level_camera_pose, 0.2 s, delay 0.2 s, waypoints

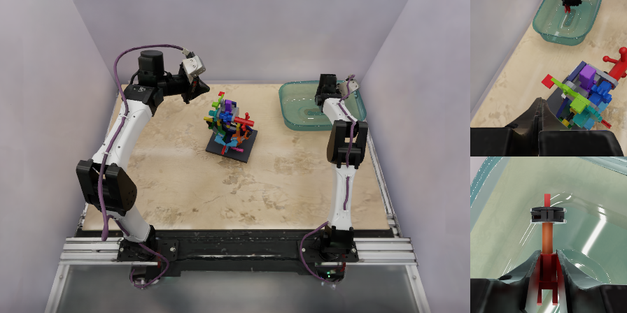R 434 912 786, 63 54 56, 49 27 -83, 20. L -90 636 603, 84 30 45, 41 19 -89, 0. Camera 954, 0 87 48, 100 0 0
R609728447563554556549527417020 L477659401584530545541519411000

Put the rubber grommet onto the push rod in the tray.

R609732446561557555551526418000 L477659401584529545541519411000
